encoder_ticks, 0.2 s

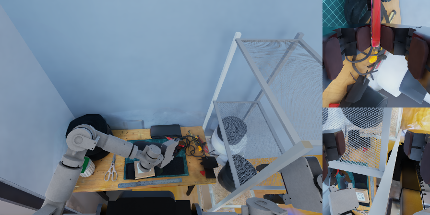R joints 125 64 78 95 -28 100 79, 172 -503 416, 27 1 -96, -96 -1 -27, 101. L joints -35 111 -165 93 -64 -51 -14, 531 -194 84, 58 -52 -62, 56 -31 77, 19. Camera -45 -36 1195, 64 -1 -77, -1 -100 1
3471,2775,2938,3127,1731,3181,2950,101,1654,3312,175,3104,1319,1470,1883,19

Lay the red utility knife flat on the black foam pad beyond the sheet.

3467,2776,2939,3124,1733,3180,2951,101,1633,3325,183,3092,1280,1465,1878,19
